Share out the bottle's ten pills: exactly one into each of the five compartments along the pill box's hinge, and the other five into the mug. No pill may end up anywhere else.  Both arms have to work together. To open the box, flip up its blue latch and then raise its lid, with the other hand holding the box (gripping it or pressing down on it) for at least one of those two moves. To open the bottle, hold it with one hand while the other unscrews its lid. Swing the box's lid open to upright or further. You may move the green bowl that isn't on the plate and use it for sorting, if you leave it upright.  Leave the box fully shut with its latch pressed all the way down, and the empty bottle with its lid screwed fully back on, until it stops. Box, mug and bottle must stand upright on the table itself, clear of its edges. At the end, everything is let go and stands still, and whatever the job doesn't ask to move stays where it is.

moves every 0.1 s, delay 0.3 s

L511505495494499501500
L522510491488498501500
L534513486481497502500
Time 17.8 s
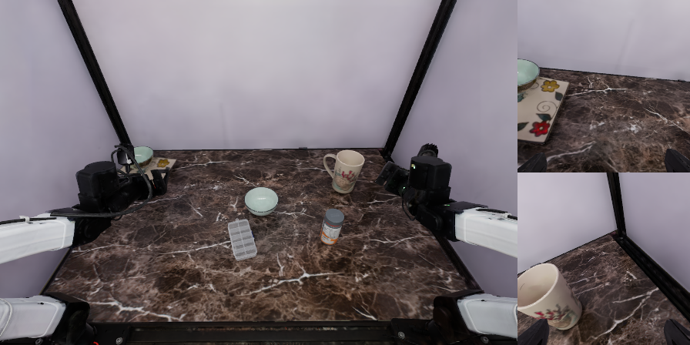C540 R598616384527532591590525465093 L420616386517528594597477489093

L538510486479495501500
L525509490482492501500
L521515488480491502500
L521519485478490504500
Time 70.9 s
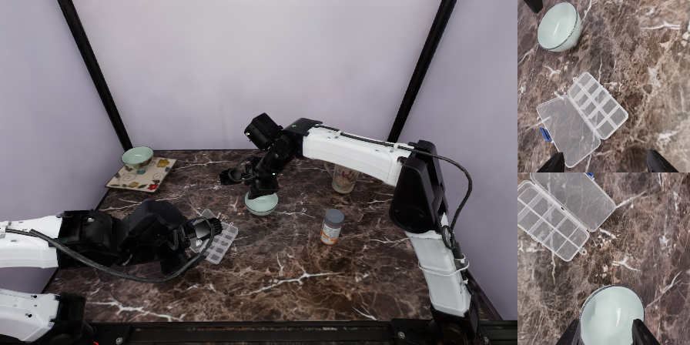C540 R489626375456588518474469591042 L460629335545573552539536415069

R544503499507475477500 L508456499488494473509
R537515499504479480500 L509460499493496479506
R530523498501484483500 L509465500497498484500
R523528497499488486500 L508467501501499487500
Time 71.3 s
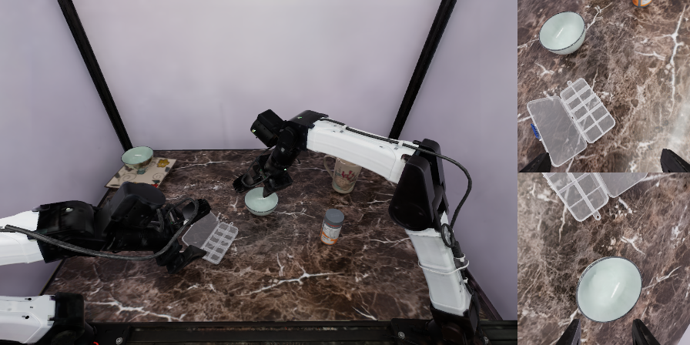C540 R498626377468593518450468580042 L460623335555571544551513415089

R519530496498491487500 L507469503503498489500
R515525496498493490500 L506469504504498490500
R510523498497495493500 L506469505504498490500
R509525497496497494500 L505471505505498491500
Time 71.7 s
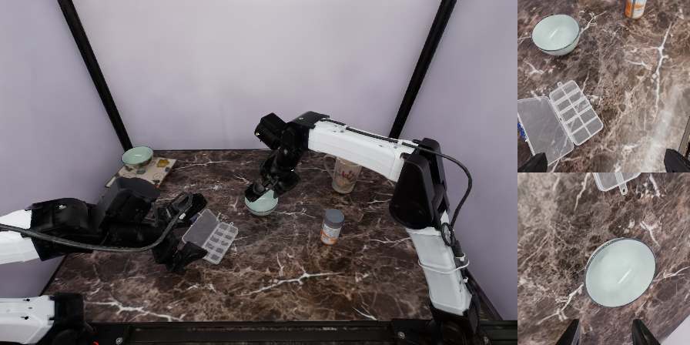C540 R504630378477596518435471571042 L460621334560570540553503415092

R508524497496498495500 L504480504503499493500
R508527497496499494500 L503491503502499496500
R508527496496499494500 L503497503
R507526497496499495500 L502499502
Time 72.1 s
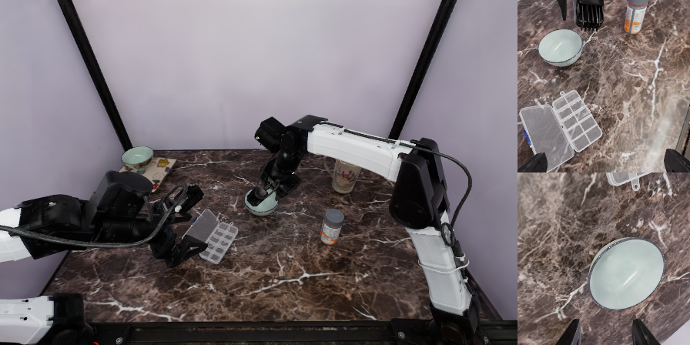C540 R505633378479596519432472568042 L461615335564565542554501416092

R507527496495499494500 L501500502
R507524496495499494500
R508522496495499494500 L500502501
R508522495495499494500 L500503500
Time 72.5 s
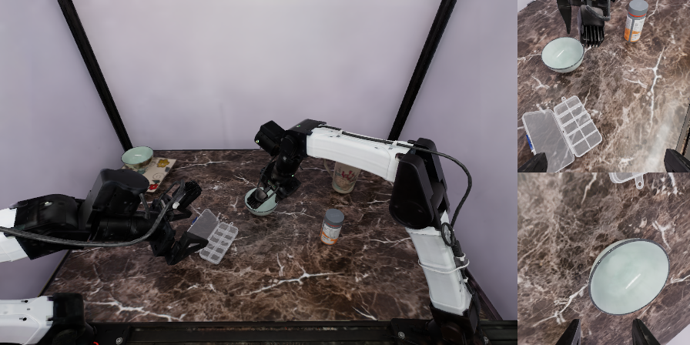C540 R505635378479596519432472568042 L462613335566562543555500416092

R508522495495499494500 L499503500
R508522495495499494500 L499503500
R508522495495499494500 L499503500
R508521494495499494500 L499503500
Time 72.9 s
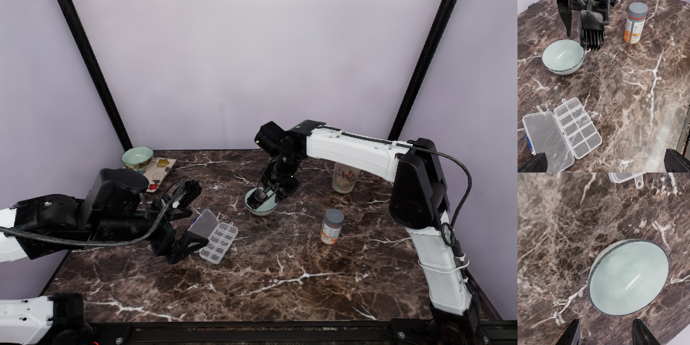C540 R505635379479596519432472568042 L462613335566562543555500416092

R508516495495499495500 L499503500
R506508496497499497500 L500503500
R504501497 L499503500
R502498498 L499502500
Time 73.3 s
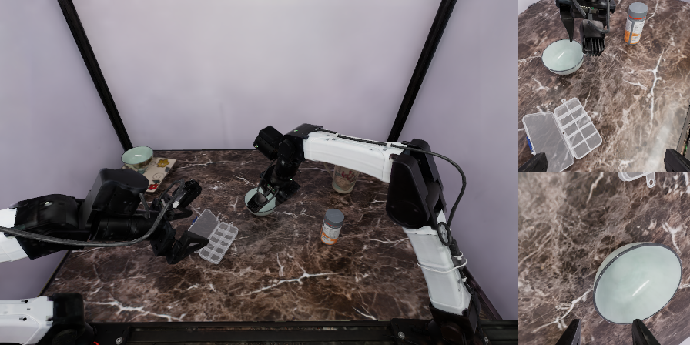C540 R506640378482597517431476568042 L462613335566562543555500416092

R501498498
R500497499
R500497499
R500497500
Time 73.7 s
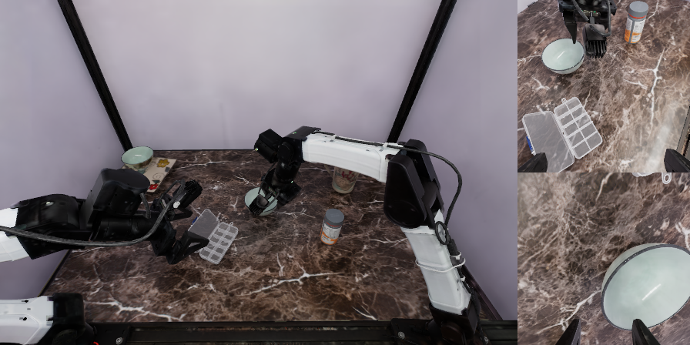C540 R507641378484598515430478568042 L462613335566562543555500416092

R500497500
R500497500
R500497500
R499496500
R499496500
R499496500
R499496500
R500496500
R499496500
R499496500
R500507502
R501515503500501500500
R502518503
R498519507
R496518510
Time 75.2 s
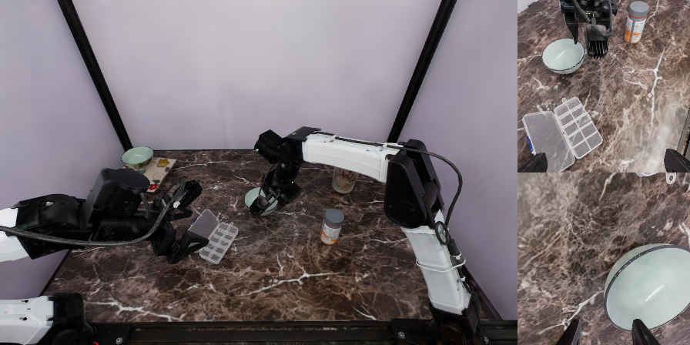C540 R508642377485598514430480568042 L462613335566562543555500416092

R495518510
R495519509
R495520508
R495523508
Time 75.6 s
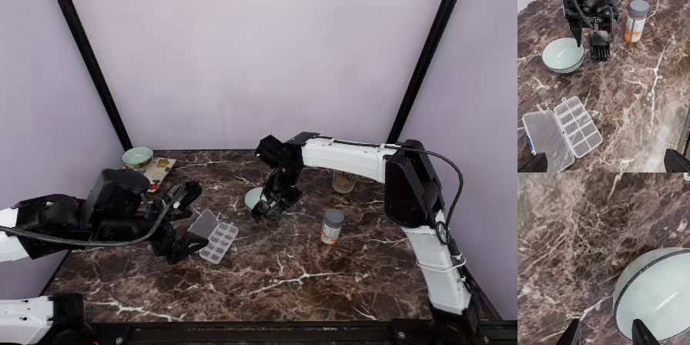C540 R508646377486598514430480568042 L462614335565562543555500416092

R496522507
R496525506
R497528506
R497529506499500499500
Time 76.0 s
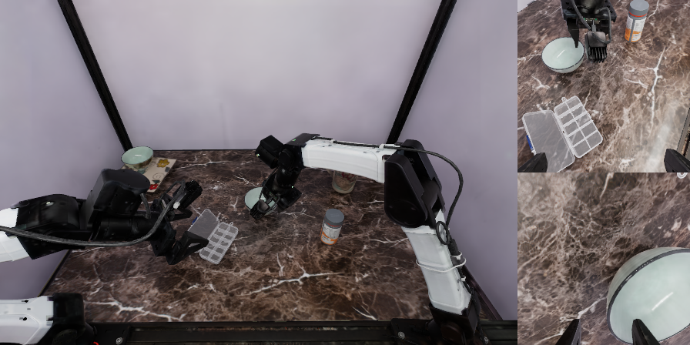C540 R507646378484597516430478568042 L462614335565562543555500416092

R498528505
R499525504
R498522505
R498521505
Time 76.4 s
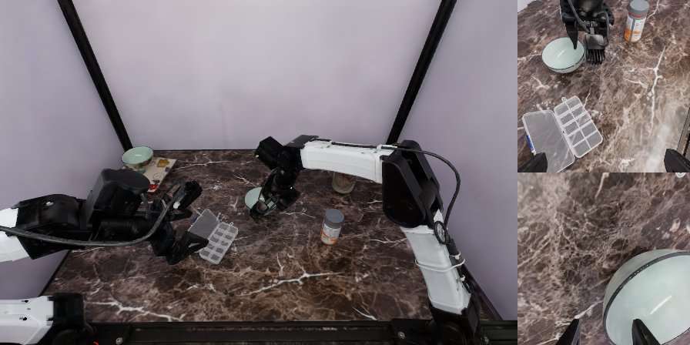C540 R507648379483597516430477568042 L462614335565562543555500416092

R499521504
R499521504
R500519503
R500512502
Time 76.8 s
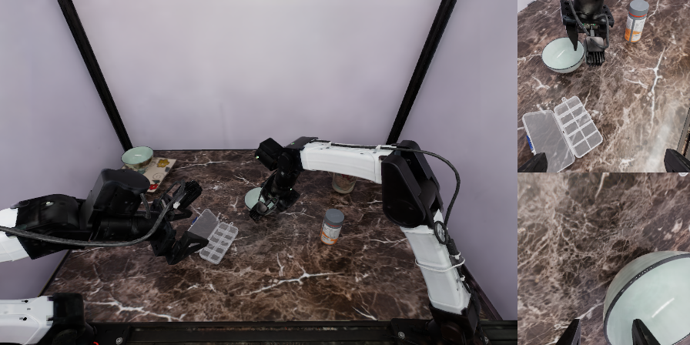C540 R506649379483597516430476568042 L462614335565562543555500416092

R500503501
R499498501
R499498500
R500498499
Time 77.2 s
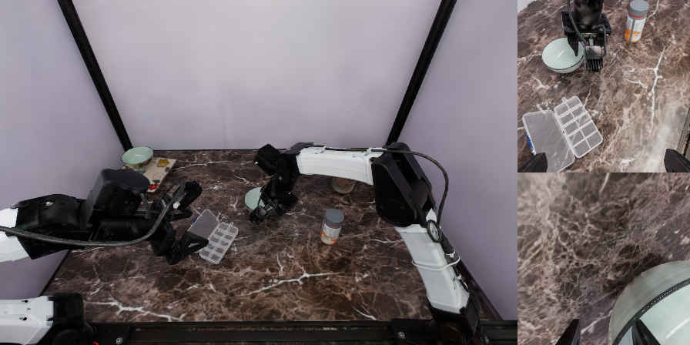C540 R506654380485598515430479568042 L462614335565562543555500416092

R500498499
R500498499
R500498499
R500498500
R500498499
R500498499
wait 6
R500498500
R500498500500500501478
R500498500500500501478
R499497500500500501475
R499494501500500501488
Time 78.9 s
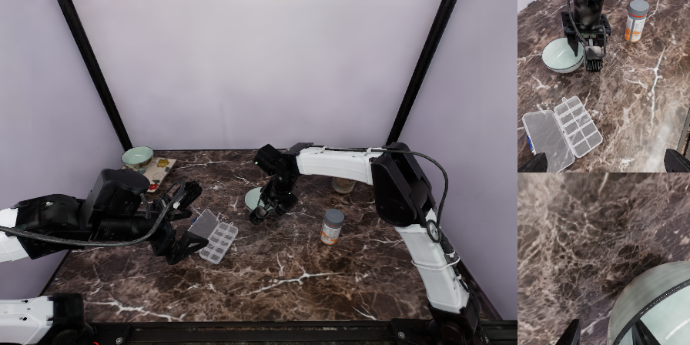C540 R506655380485598515430479568039 L462614335565562543555500416092

R499493501500500501484
R499492500500500500491
R501494499499500500495
R500495500499500500495
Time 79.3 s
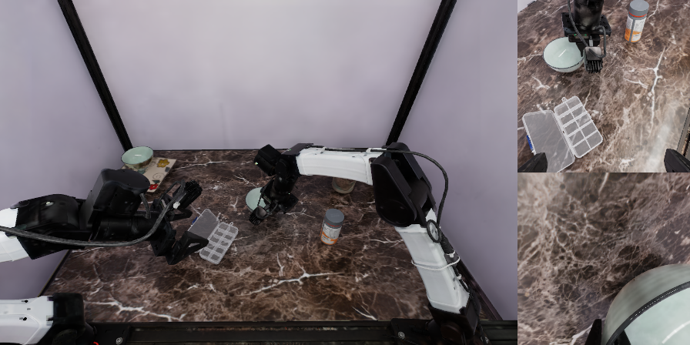C540 R506655380484598515430478568008 L462614335565562543555500416092

R499495501500500500495
R499495501
R499495501
R499495501
R499495501
R498496502
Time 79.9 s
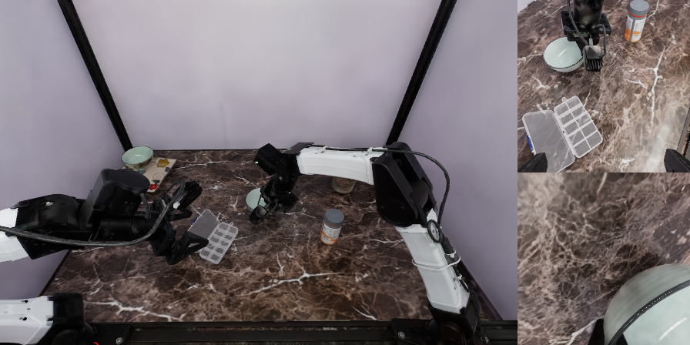C540 R506654380484598515430478568006 L462614335565562543555500416092

R496497504
R496497504
R496498504
R497500503
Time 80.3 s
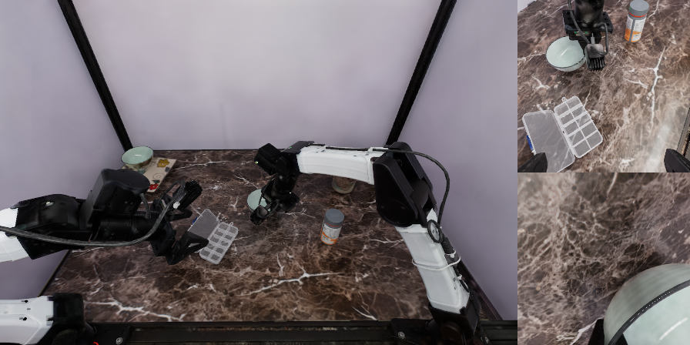C540 R507653379486598513430481568006 L462614335565562543555500416092

R497501502
R497501502
R498501502
R498501502
R498501501
hold
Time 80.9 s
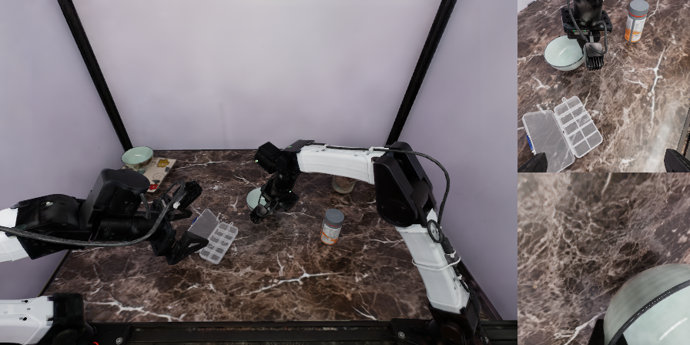C540 R507653380485598514430480568006 L462614335565562543555500416092

hold
hold
hold
hold
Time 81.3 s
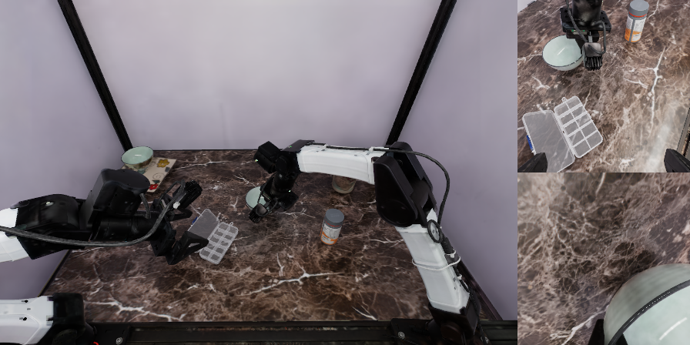C540 R506652380484598515430478568006 L462614335565562543555500416092

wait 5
R500482501503500503495
R499463503506500506495
R498451503508500508495
R498440503510500510495
R499440488510498510495
R501449473508495509495
R503467473505495505495
R501482466503493503495
R499493463502492502495
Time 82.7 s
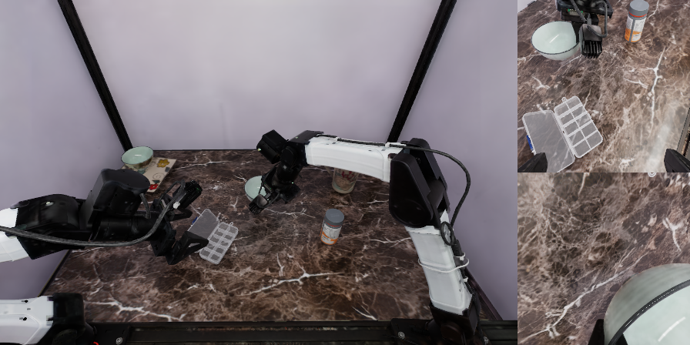C540 R506641380478595521432469566006 L462614335565562543555500416092

R503500455500491500495
R502496452501490501495
R499490454502489503495
R499490456503490503495
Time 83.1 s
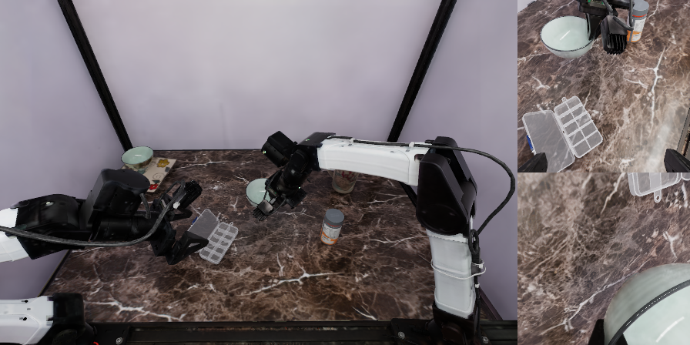C540 R508639370476595520429469563006 L462614335565562543555500416092

R500492455502490503495
R501495455501490502495
R503497456501491502495
R502504462501492502495
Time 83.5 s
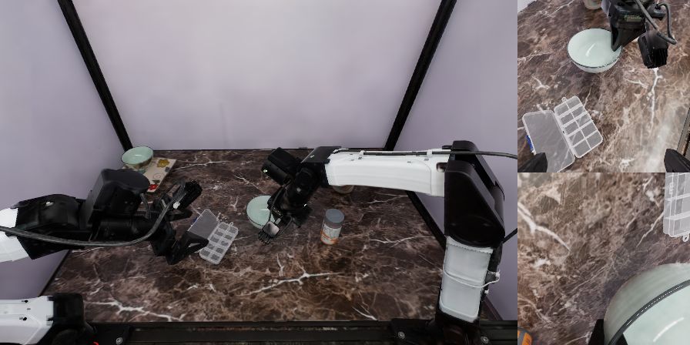C540 R509640355476596517422471556006 L462614335565562543555500416092

R502509467501494502495
R500508479501496503495
R499511489501498502495
R498511497
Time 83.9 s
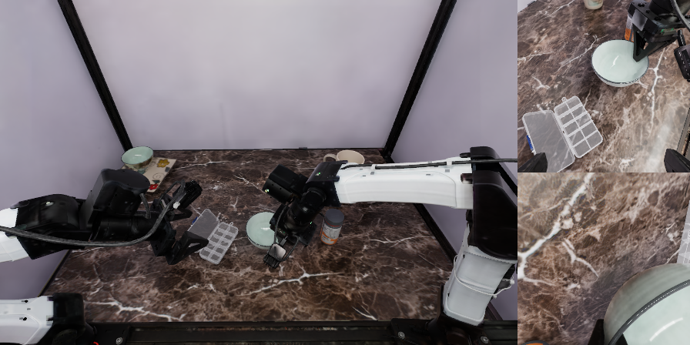C540 R510642342476596513417473548006 L462614335565562543555500416092

R498512499501500502495
R499514498
R499511498
R500513498
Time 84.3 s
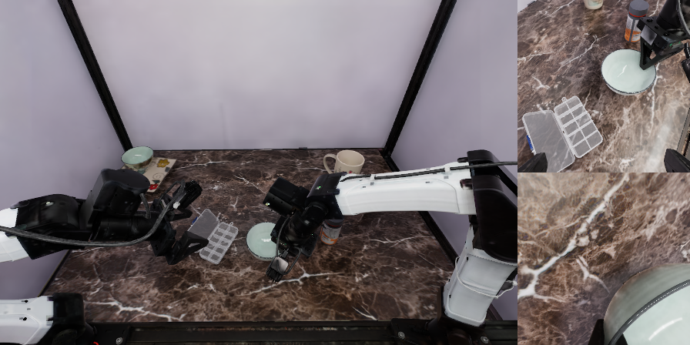C540 R511647339476596512415473546006 L462614335565562543555500416092

R501515497
R502517497
R502515497
R501514497
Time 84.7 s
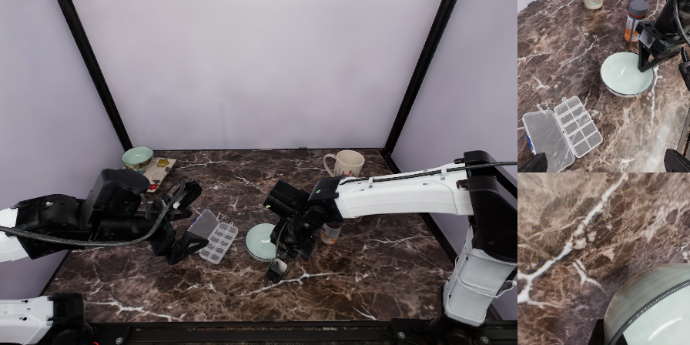C540 R510648339475596513416471545006 L462614335565562543555500416092

R501514497
R501513497
R502512496
R502509496
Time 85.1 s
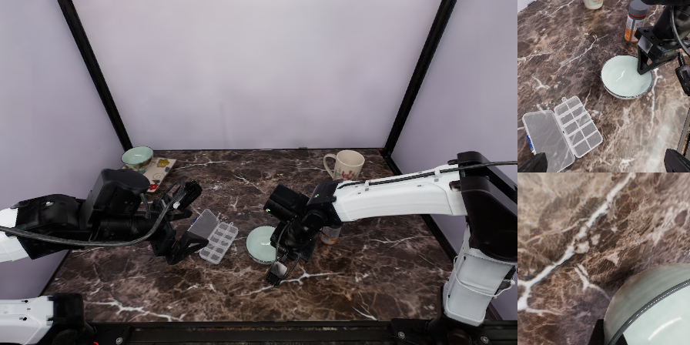C540 R510651339475596513416472545006 L462614335565562543555500416092

R502507497
R502507497
R502507496
R503506496
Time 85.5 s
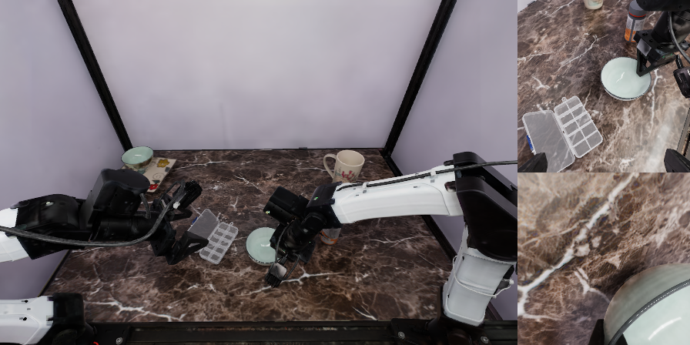C540 R510653339475596513416471545006 L462614335565562543555500416092

R502504497
R500501498
hold
hold
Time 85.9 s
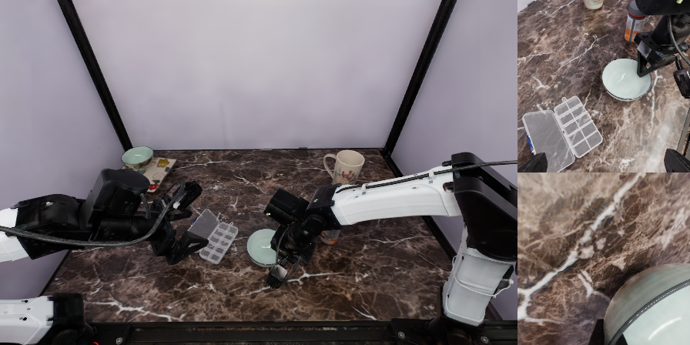C540 R511654338475596513415472545006 L462614335565562543555500416092

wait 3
R500500500500500500527
R500500500500500500527
R500500500500500500523
R503501499
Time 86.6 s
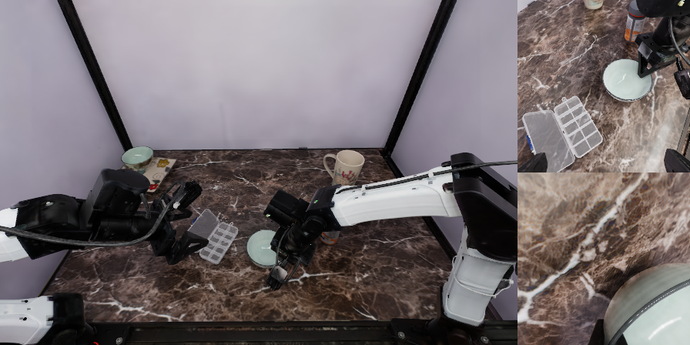C540 R511654338475596513415472546008 L462614335565562543555500416092

R503501499
R504501498
R503501498
R503501499
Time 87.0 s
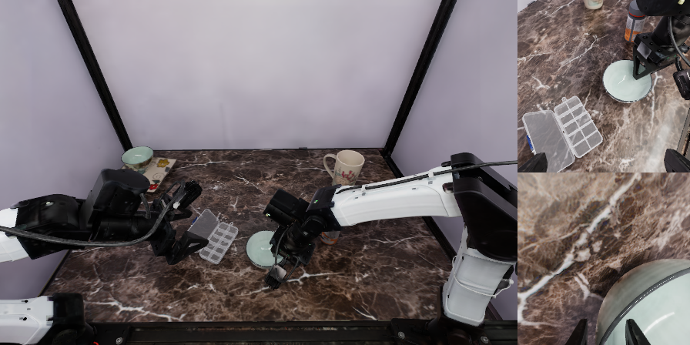C540 R510654338474596513416471545032 L462614335565562543555500416092

R505488498500500500500
R506474497
R507464497
R506453497502500503500
R508444497502502503500
R512440496500504502500
R515448498498511500511
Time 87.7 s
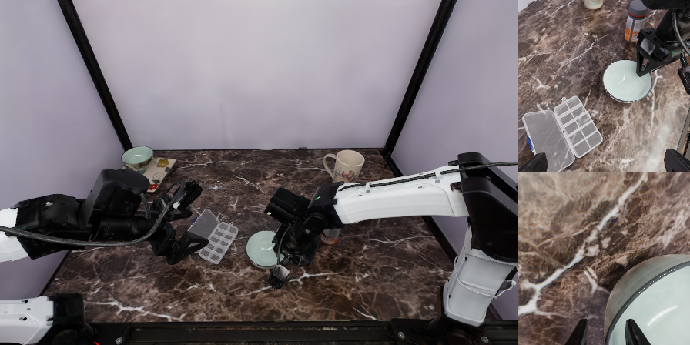C540 R512650337476596513415473546032 L462614335565562543555500416092

R519457500496518499511
R523474502494524498517
R524483505493528497510
R522485507494530498515
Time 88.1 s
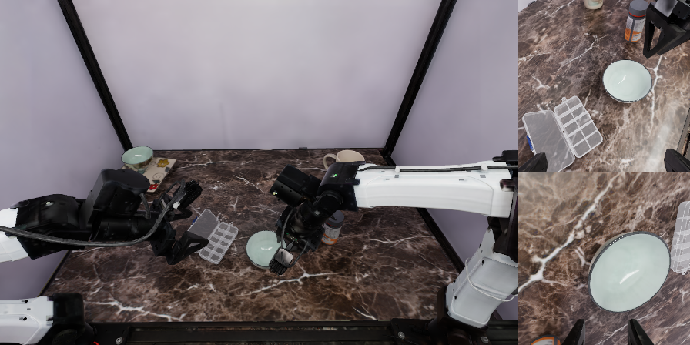C540 R512634337472595514419469549039 L462614335565562543555500416092

R520483511495531499509
R519483512495532499514
R520483512495532499509
R521484513495532499512
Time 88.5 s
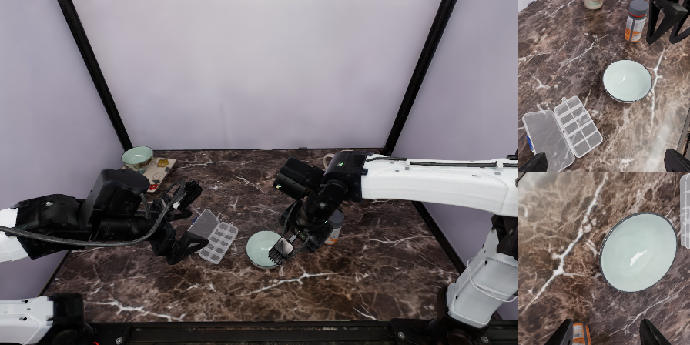C540 R517631337479597513431476568057 L462614335565562543555500416092

R523486513495532499507
R524488514495532498509
R525488514495532498505
R527488515495531498505
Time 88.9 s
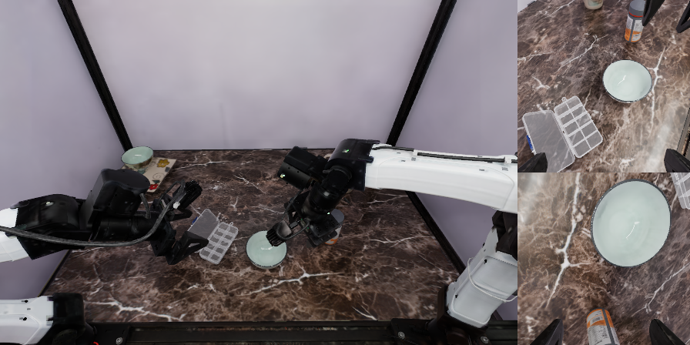C540 R521626340483598513453480586072 L462614335565562543555500416092

R529490515495531498500
R530493515495531498500
R529494515495531498500
R527494514495531499500
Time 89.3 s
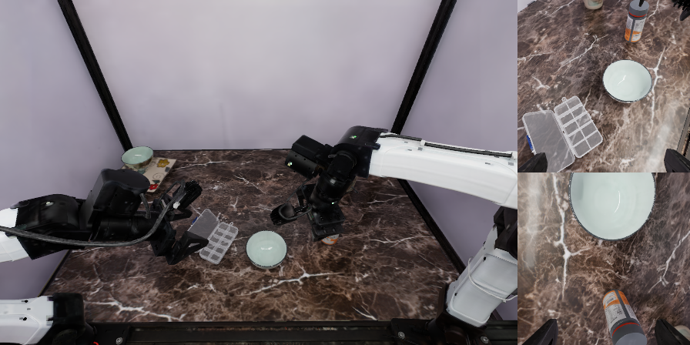C540 R527623344487598513480485597079 L462614335565562543555500416092

R525495514495530499500
R523498512495530499500
R521500511495530499500
R519502510494530499500
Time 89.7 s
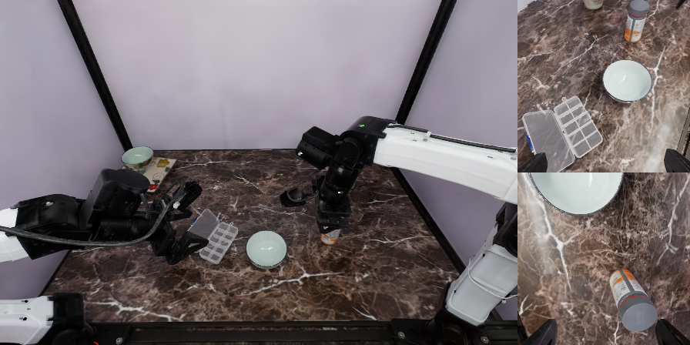C540 R534622348492599511508489599080 L462614335565562543555500416092

R518503509494530499500
R517503509494531499500
R516504508494531499500
R515504508494531500500
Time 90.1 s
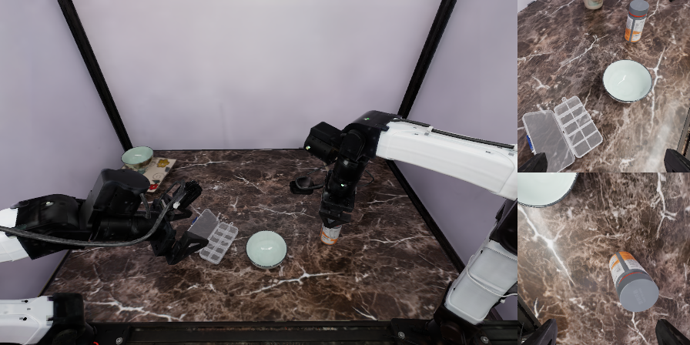C540 R540622352496600509535493593080 L462614335565562543555500416092

R514504508494531500500
R511506510494529500500
R508507511495527500500
R505506511496522501500
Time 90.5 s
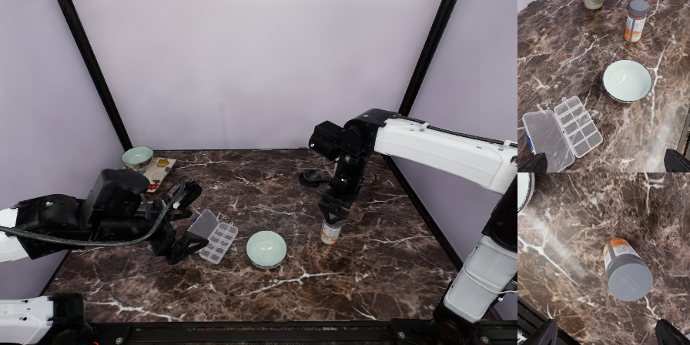C540 R545624355499600505560496580080 L462614335565562543555500416092

R501505509497515501500
R498502509498509501500
R496502510499505501500
R496503510499503501500
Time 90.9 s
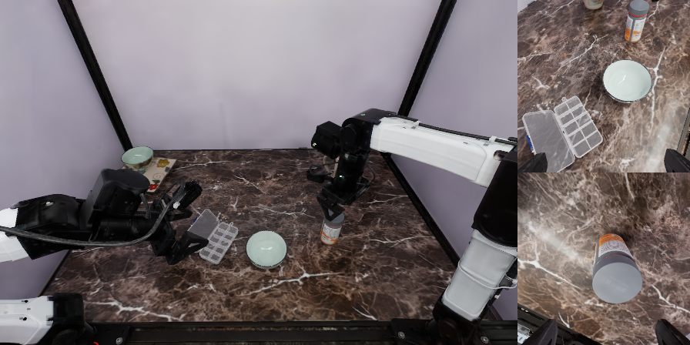C540 R547626358501600501577499564080 L462614335565562543555500416092

R496503509
R496502509
R497501508
R499500507
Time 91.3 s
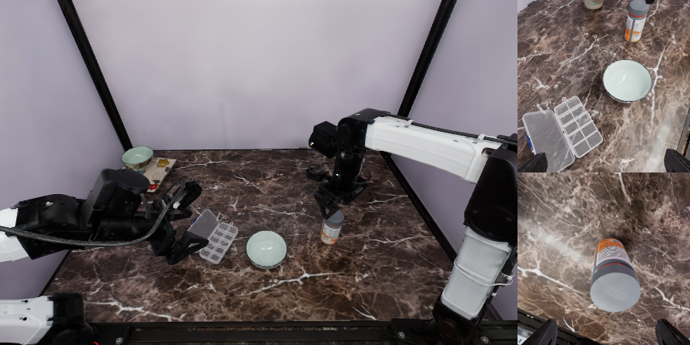C540 R546628360501600500580499560080 L462614335565562543555500416092

R499499506
R500498506
R500498506
R500499506
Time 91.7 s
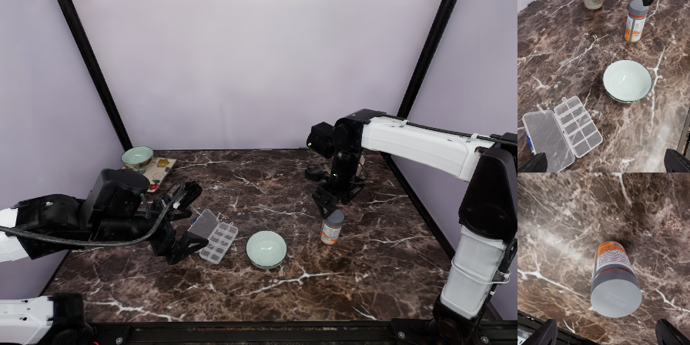C540 R546628360501600499580500560080 L462614335565562543555500416092

R500499505
R499500502
hold
hold
hold
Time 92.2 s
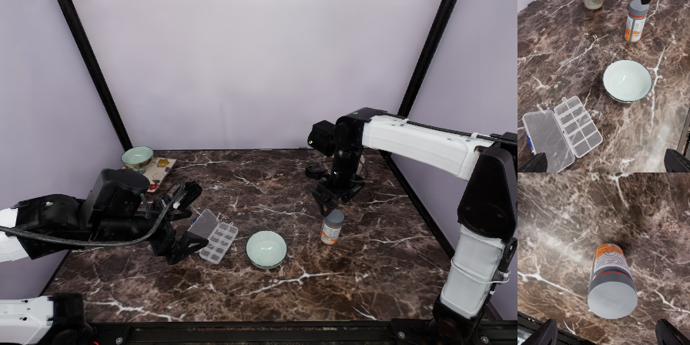C540 R546628362500600499581500559080 L462614335565562543555500416092

R503506500
R506512500
R508517499
R509519497
R506512498
R503509498
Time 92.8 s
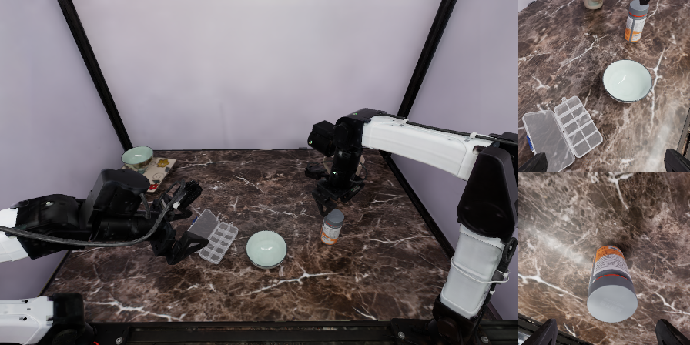C540 R546630362500600499581501558080 L462614335565562543555500416092

R502507498
R503509497
R503509496
R503509496
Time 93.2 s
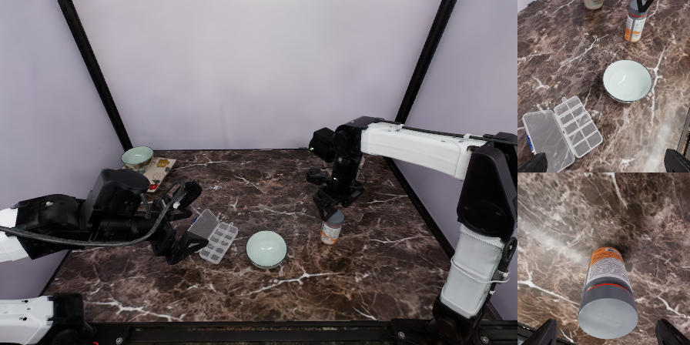C540 R547634362500600499582501557080 L462614335565562543555500416092

R503508497
R503505497
R503503497
R504502496
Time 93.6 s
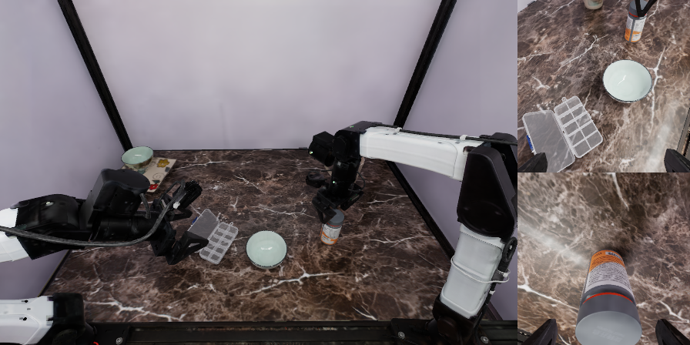C540 R547637362500600499582501557080 L462614335565562543555500416092

R505502495
R505502494
R505502494
R504500495
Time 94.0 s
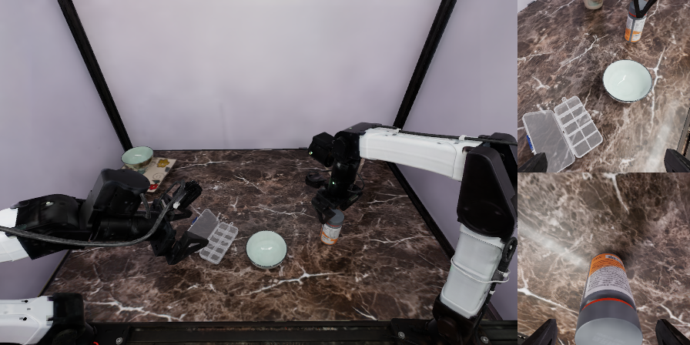C540 R547637363500600500582501557080 L462614335565562543555500416092

R502497498
R501496500
R501496500
hold
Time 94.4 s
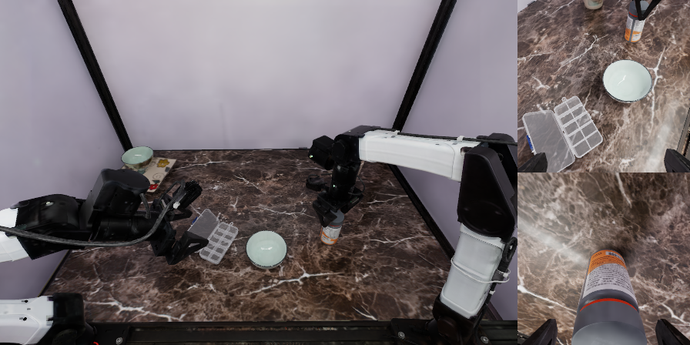C540 R548639361501600498581501558080 L462614335565562543555500416092

hold
hold
hold
R500501500500501500462
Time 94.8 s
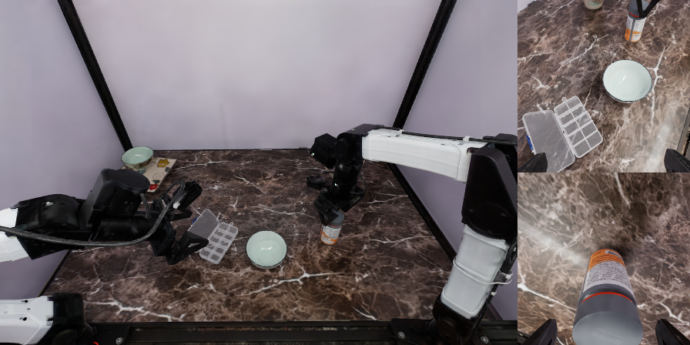C540 R548637361500600499581501559080 L462614335565562543555500416092

R500501500500501500462
R500501500500501500475
R500501500500501500492
R500501500500501500492
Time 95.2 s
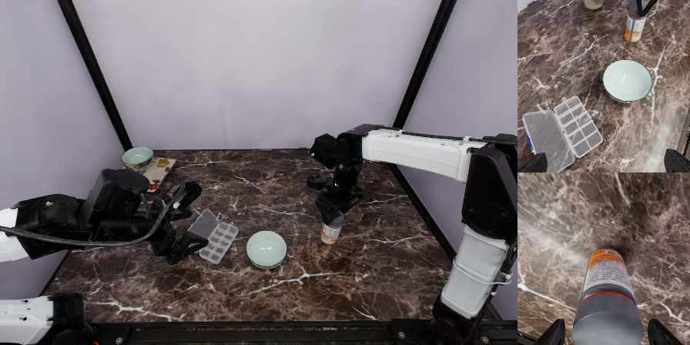C540 R548638361500600499581501559059 L462614335565562543555500416092

R500501500500501500492
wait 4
R500486500504500503490 L503498504503504495500
R500471500509500506490 L506497508505508489500
R498457499512499510490 L511501513507513484500
R496447499515498513490 L517503514507517482500
